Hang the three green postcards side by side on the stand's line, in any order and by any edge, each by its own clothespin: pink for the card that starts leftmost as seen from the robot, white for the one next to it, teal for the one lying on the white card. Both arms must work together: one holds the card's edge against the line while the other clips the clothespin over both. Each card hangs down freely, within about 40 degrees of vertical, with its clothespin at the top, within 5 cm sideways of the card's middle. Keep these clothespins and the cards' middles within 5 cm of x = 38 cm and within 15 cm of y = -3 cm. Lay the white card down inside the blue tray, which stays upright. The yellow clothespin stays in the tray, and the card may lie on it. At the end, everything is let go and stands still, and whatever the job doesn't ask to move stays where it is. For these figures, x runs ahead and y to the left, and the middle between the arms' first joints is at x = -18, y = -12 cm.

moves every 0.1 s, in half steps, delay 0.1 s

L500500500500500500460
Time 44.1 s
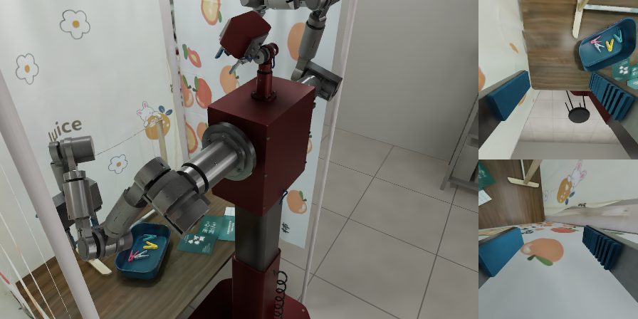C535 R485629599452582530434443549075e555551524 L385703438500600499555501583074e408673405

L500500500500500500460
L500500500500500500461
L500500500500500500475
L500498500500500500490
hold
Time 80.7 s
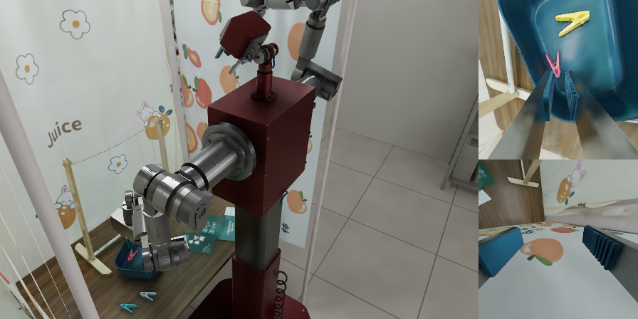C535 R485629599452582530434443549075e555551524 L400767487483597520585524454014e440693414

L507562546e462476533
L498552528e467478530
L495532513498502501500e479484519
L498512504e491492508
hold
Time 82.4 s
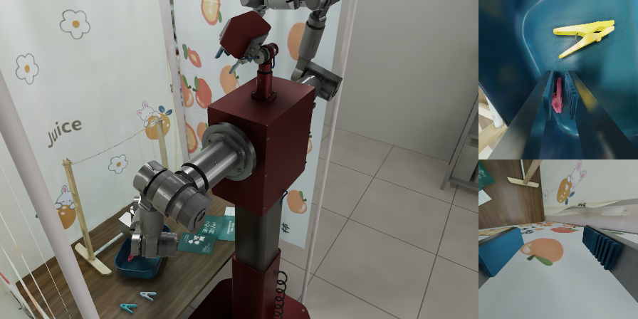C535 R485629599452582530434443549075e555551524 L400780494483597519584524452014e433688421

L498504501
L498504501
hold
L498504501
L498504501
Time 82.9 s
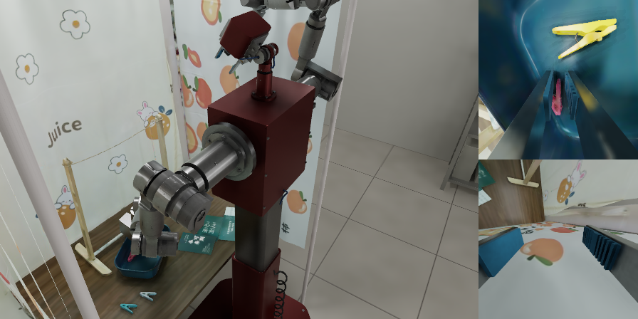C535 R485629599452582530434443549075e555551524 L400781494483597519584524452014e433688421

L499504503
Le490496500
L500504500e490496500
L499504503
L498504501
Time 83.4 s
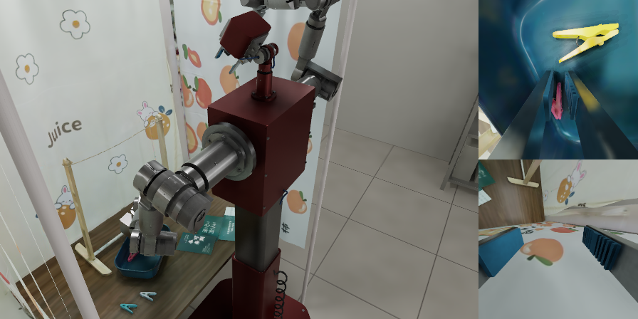C535 R485629599452582530434443549075e555551524 L400782494483597519584524452014e432687422

L498502501
hold
hold
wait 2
L499502498
L498502497498504501500
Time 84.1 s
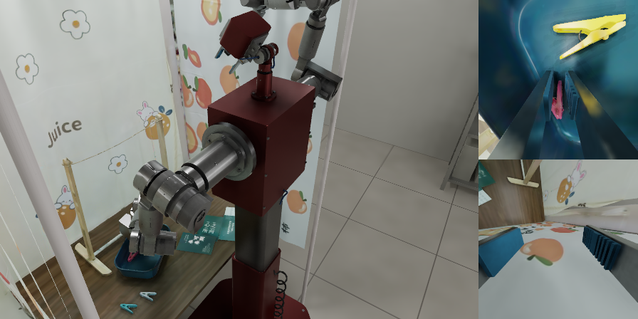C535 R485629599452582530434443549075e555551524 L399782494483597519584524452014e432687422

L495500493
L495500493
L499500496500500500486
L499500498500500500486
hold
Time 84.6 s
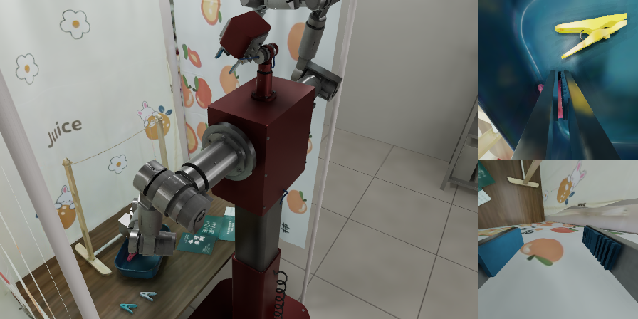C535 R485629599452582530434443549075e555551524 L399782494483597520584525451003e431687421

hold
hold
L500494500
L500488500
L505448494
L511410488
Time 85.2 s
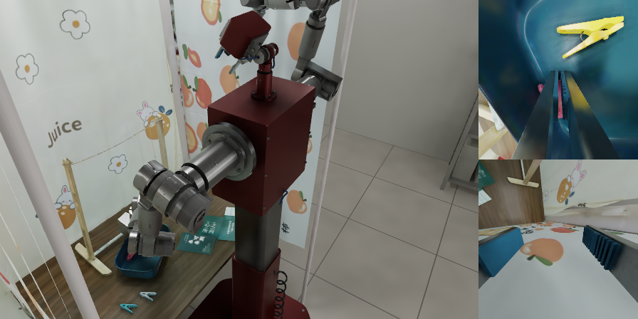C535 R485629599452582530434443549075e555551524 L399776494483597520584525451003e431687420

L512398482
L512398482
L506442491
L501488497
hold
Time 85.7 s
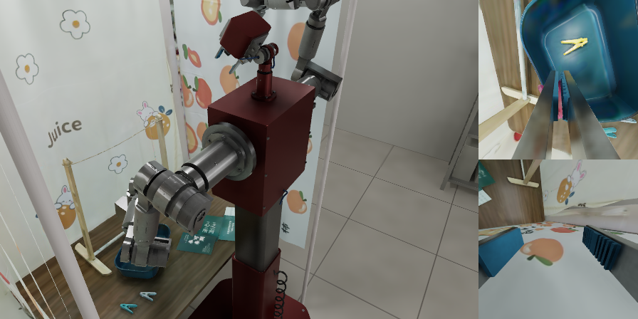C535 R485629599452582530434443549075e555551524 L401758491483597519583525451003e428688414

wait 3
L501500497e501502497
L497500492498506501498e499502496
L494502485494512502498e498500494
L493504476491518504498e497500492
L491506470489524502498e496500491
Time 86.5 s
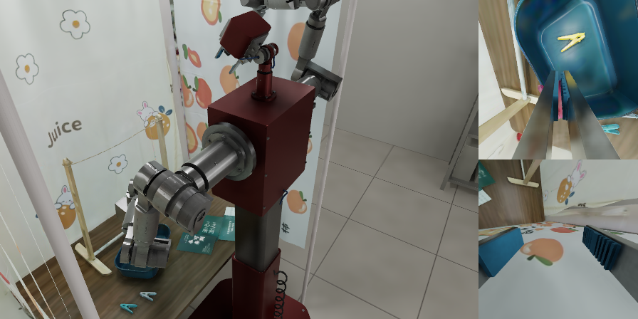C535 R485629599452582530434443549075e555551524 L400758488483597517578524443003e428688413

L488506465487528502498e495500489
L486504459485530503498e494498487
L487504456484534501498e493500486
L487504453483538500498e494498485
L488504450483540500498e493500483
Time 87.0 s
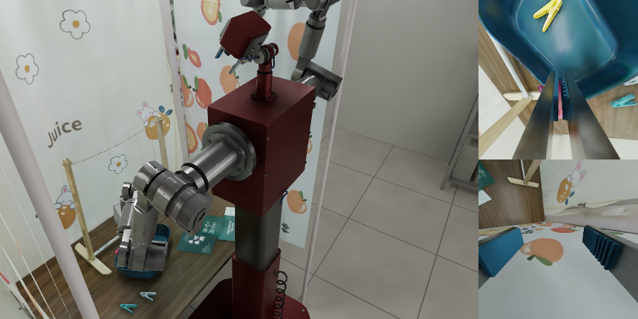C535 R485629599452582530434443549075e555551524 L397760477485599508555515418003e426688409

L487504449484540499498e492498481
L487502449484540499498e492498481
L488500450484538499498e493498483
L490500454485538496498e493498486
L491498455487536495498e493498486
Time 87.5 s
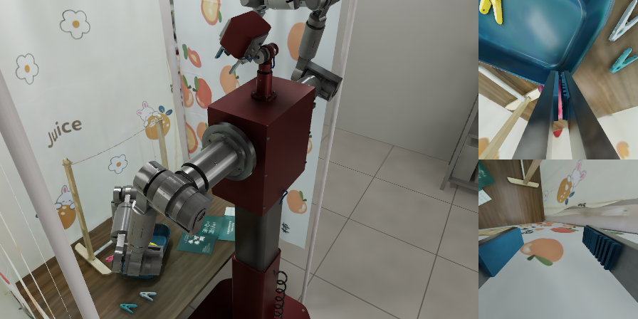C535 R485629599452582530434443549075e555551524 L394760464488599499520501402003e424687405

L492498460488534496498e495498486
L492498464489530495498e495498489
L495498467491526494498e495498489
L496498473492520496498e496498491
L496498481494514499498e498500494
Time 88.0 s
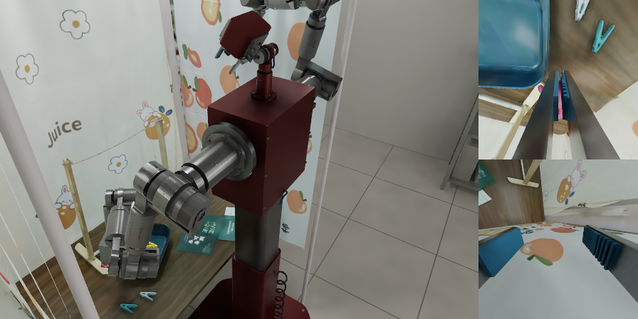C535 R485629599452582530434443549075e555551524 L392760455491599492494492401003e423687402

L498498489497508499498e499500496
L499500496e499500498
hold
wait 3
L499502498500502500498e501500497
L497506492501506497498e502502496
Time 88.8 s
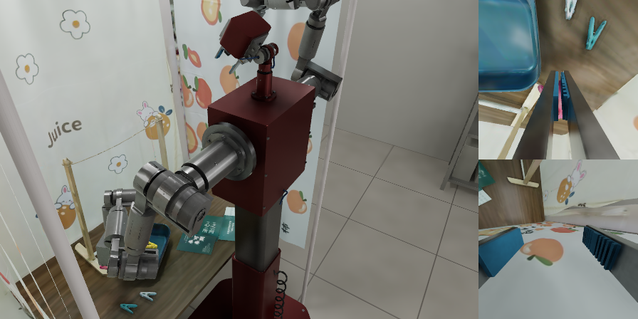C535 R485629599452582530434443549075e555551524 L392760454491599491489490401003e423687401

L495512482500512493498e506504491
L494518473500516490498e508506487
L492520467502520489498e511508485
L491524462502522489498e513508484
L492526460502522489498e513508484
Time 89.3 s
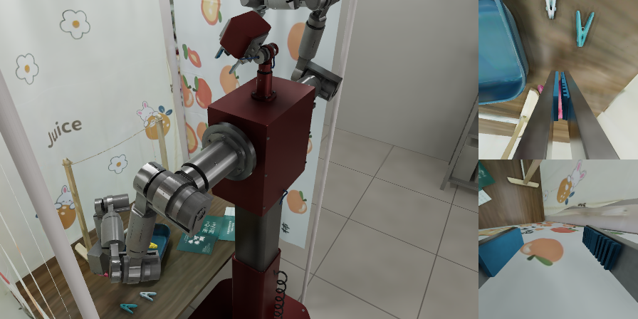C535 R485629599452582530434443549075e555551524 L390764447498600493472493404003e426688398

L492526457502522489498e515508483
L495524457505522489498e515508483
L495522460506520491498e515506483
L495518465503516493498e513506487
L498514472502512496498e508504490
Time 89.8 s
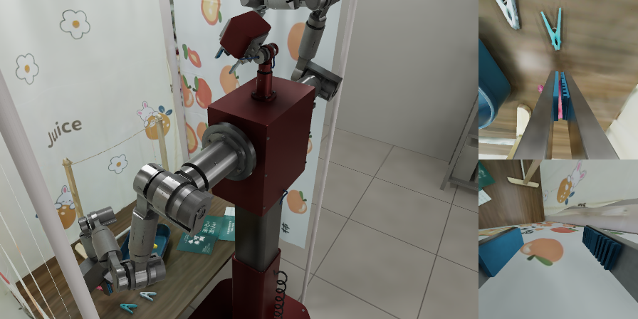C535 R485629599452582530434443549075e555551524 L388770436506600496453499412003e429690394

L499508484503506498498e506502491
L501504494e503502498
hold
hold
hold
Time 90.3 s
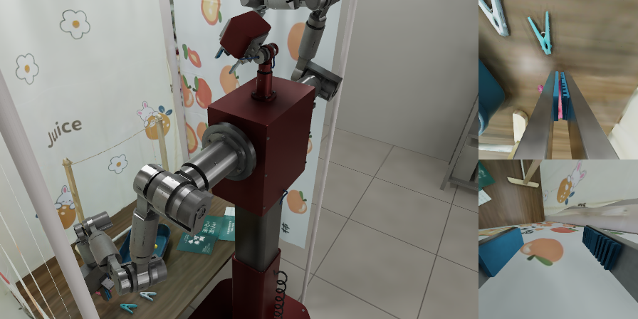C535 R485629599452582530434443549075e555551524 L388771434507600497451500413003e429690393

hold
L500512500
L499524498
L500528500e480490489
L500528500e475488485
L499528498
L500522500
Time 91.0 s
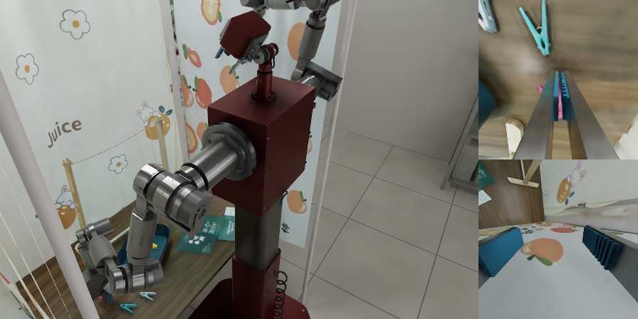C535 R485629599452582530434443549075e555551524 L388778433507600497451500413003e427689391

L498518501
L498520501e479488495
L501514502e477486491
L500508500
L498504501500500500514
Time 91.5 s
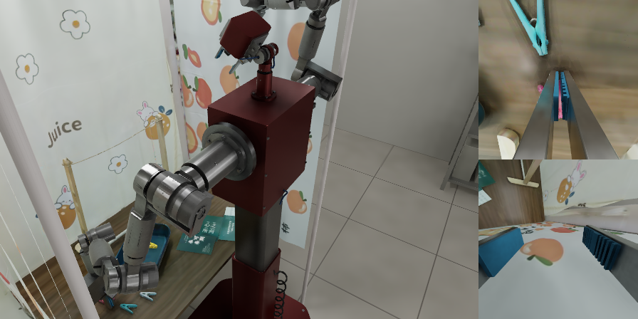C535 R485629599452582530434443549075e555551524 L388783434507600497451500413003e425688391

L500502500500500500512
hold
hold
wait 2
L500482500
L500462500
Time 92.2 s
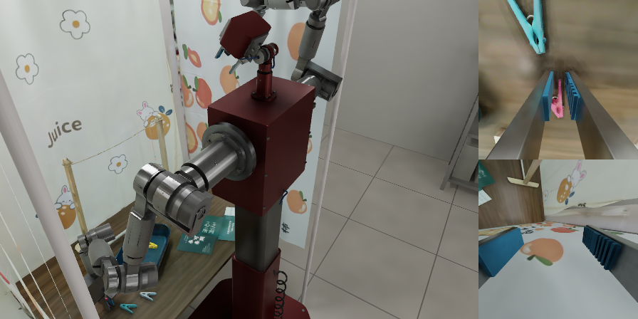C535 R485629599452582530434443549075e555551524 L388781434507600497451501413015e424687390

L500444500500500500531e482484474
L499432498500500500531e477480470
L499458496500502500511
L501488497
hold
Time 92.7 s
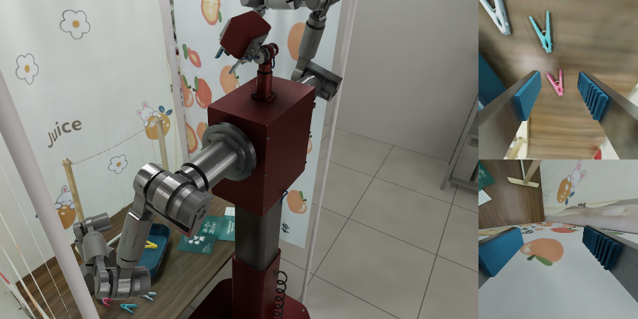C535 R485629599452582530434443549075e557551522 L388770434506600497451501413046e421685386

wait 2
R494480487499500506500e510502490
R478432454494500519500e533506467
R469382415488496532500e558516443
R471358387487492538500e569524431
R483368386489490534500e564528437
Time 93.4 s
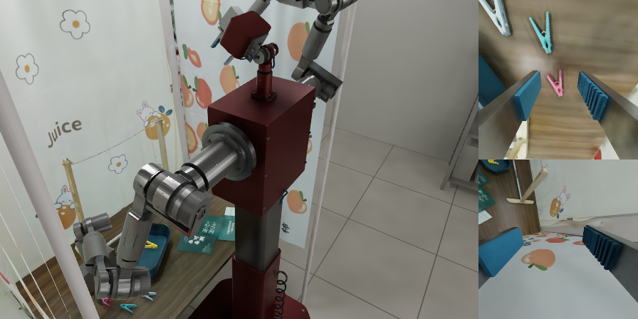C535 R479608582436573523444435552075e564553515 L388770434506600497451501413046e421685386

R495412419494490523500e543522456
R501466466498496508500e516510482
R500494493
hold
hold
